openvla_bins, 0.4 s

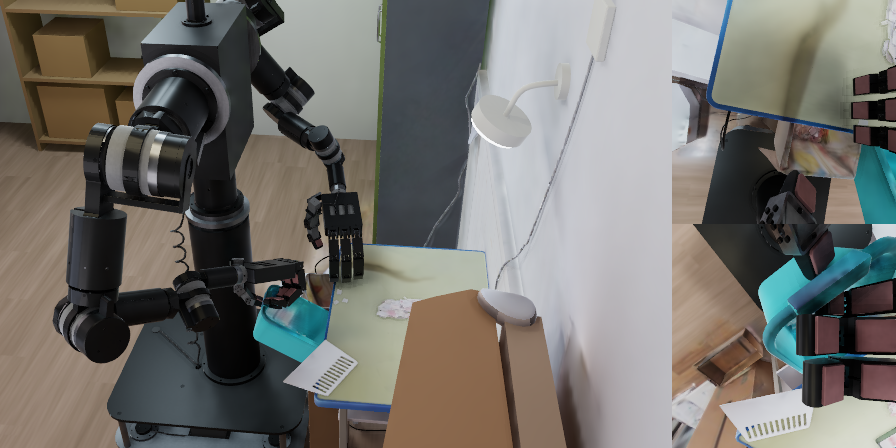R -175 226 1964, -8 26 96, 95 32 -1, 0, tips -17 93 159, -22 107 137, -23 97 87, -20 118 64. L -26 87 2140, -73 67 -10, -68 -71 17, 94, tips -30 -94 162, 11 -195 198, 4 -220 173, 3 -236 142. Camera 1334, 0 -83 -56

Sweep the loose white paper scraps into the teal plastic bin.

128 128 128 128 128 128 0 128 128 128 128 128 128 128 128 128 128 128 128 128 132 129 128 128 128 198 128 128 128 128 128 128 128 128 128 128 128 128
